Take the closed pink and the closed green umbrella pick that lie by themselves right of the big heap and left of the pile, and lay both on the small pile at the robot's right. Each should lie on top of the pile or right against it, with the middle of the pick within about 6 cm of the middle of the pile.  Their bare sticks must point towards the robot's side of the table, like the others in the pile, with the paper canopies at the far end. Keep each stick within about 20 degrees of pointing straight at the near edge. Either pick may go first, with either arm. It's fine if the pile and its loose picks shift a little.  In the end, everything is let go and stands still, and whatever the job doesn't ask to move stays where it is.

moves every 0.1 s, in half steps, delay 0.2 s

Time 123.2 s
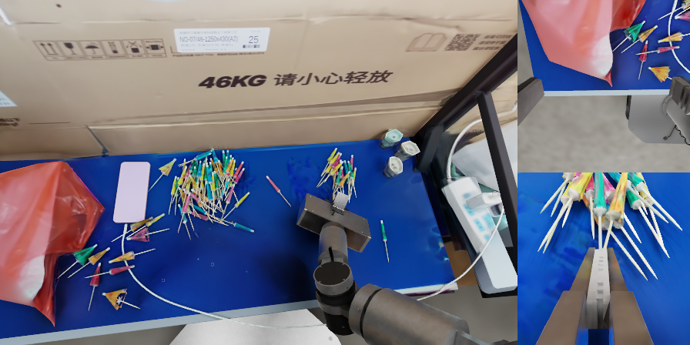C567 R562688315525567570593504463000e583599232 L402627269500600502599499510077e368584224

R502462504506500496500e509468537
R500474502e508478525
R500488502e503490512
R500496500
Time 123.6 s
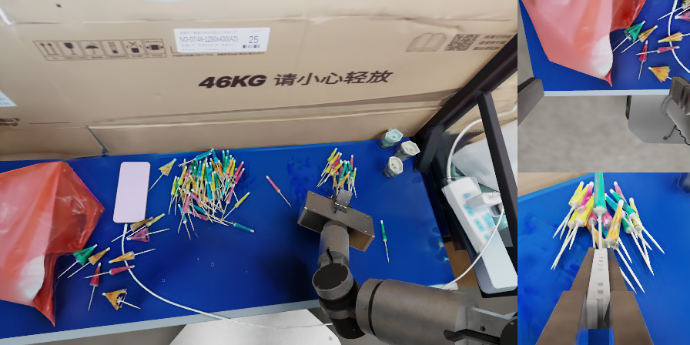C567 R562681315527563572593502463000e585592240 L402627269500600502599499510077e368584224

hold
hold
hold
hold
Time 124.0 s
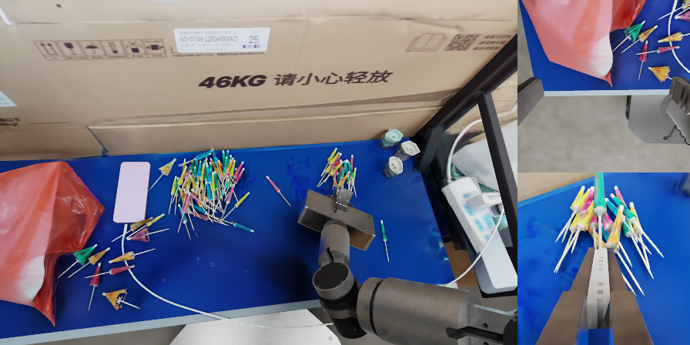C567 R562680315527563572593502463000e585591241 L402627269500600502599499510077e368584224

hold
hold
R512500503498494498500
R524500506496488498500
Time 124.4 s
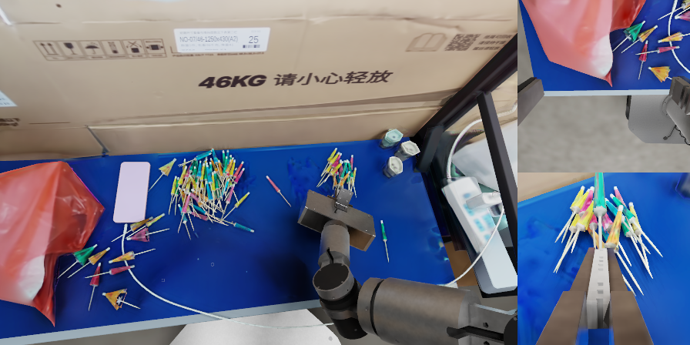C567 R562680315527563573593502463000e586590242 L402627269500600502599499510077e368584224

R523498510496490498500
R523498510496490498500e552504524
R525498510496488498500e564508523
R533502509494490498500
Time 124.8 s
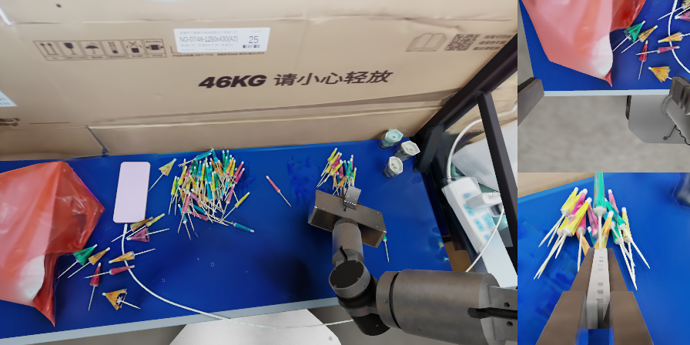C567 R566680317523564573595500469000e593588248 L402627269500600502599499510077e368584224

R527500508494490498500
R527498510496490498500
R525500508496488498500e559508511
R527500508494488498500e564514505
